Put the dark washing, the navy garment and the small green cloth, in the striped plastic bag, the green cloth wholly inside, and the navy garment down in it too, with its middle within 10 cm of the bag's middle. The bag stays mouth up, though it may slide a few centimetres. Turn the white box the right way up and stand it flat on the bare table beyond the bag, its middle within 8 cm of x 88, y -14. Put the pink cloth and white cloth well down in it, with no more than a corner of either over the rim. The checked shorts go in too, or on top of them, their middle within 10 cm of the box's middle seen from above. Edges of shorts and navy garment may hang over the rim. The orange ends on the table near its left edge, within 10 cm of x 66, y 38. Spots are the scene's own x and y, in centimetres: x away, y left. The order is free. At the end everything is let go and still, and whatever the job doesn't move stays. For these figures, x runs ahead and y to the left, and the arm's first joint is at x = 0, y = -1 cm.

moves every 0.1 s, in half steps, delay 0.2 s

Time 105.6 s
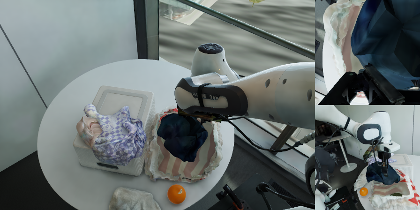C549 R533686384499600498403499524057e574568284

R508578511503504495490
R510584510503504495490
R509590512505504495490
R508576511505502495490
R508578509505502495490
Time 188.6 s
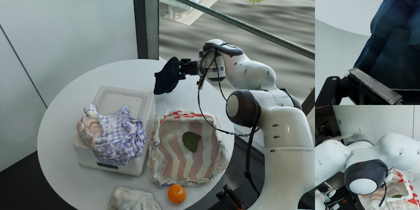C549 R511706488412537530468501405089e577633360

R500496500
hold
R504500497
R504502497
R504502497
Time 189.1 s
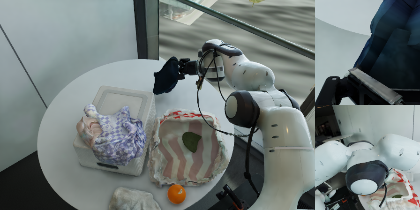C549 R510705488412537531468501405089e577634360

R505510497
R507516494
R507522494
R505526493
R505530493
R505530495
R507530494
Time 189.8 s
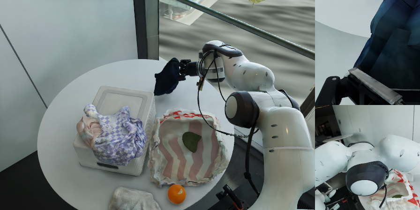C549 R512708488412537531467501405089e577635360

R507528496
R510526498
R510524498
R510524500
R510524500
